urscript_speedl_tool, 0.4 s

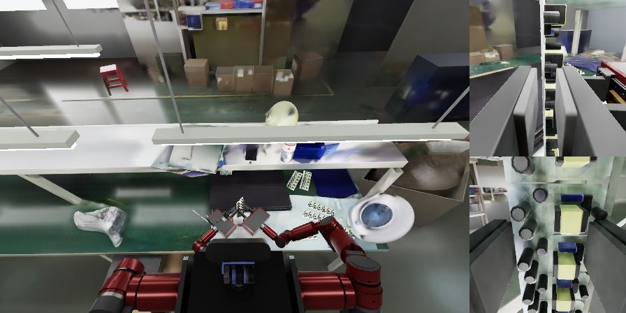R 25 1083 570, -71 0 70, -70 0 -71, 41. L -25 1047 545, 69 0 73, 73 0 -69, 10. Camera 1258, -2 73 68, 100 2 0

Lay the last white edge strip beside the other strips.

speedl(in_tool([0.000, 0.000, 0.000, 0.00, 0.00, 0.00]), a=5) # right
rq_move(255) # right
speedl(in_tool([0.000, -0.001, 0.019, 0.00, 0.00, 0.00]), a=5) # left
rq_move(220) # left
